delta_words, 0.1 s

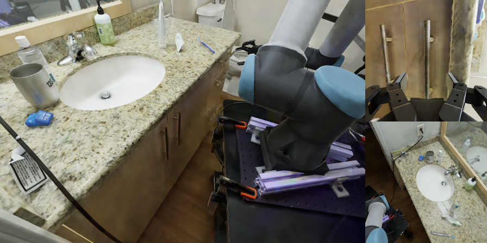R 319 433 918, -78 43 46, -36 -91 22, 64. Camera 372, 3 72 69, 100 -4 0

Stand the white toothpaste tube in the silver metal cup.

R right 5 up 4 near 3 tipaway 0
